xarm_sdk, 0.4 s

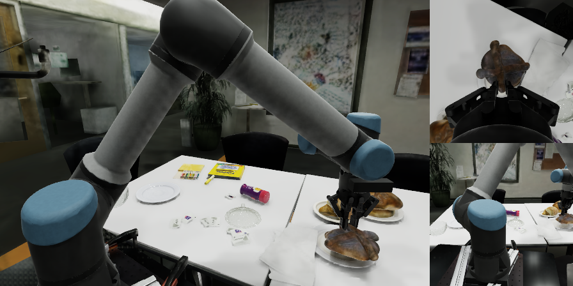R 532 -415 99, -3 -1 -100, -54 84 1, 16. Camera -164 -453 512, 79 55 -28, 57 -82 -2
arm.set_servo_cartesian([531.5, -415.3, 98.9, 179.5, -1.4, -147.1])
arm.set_gripper_position(156)

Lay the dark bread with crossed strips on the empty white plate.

arm.set_servo_cartesian([531.2, -416.4, 134.1, 179.9, -0.3, -147.1])
arm.set_gripper_position(4)
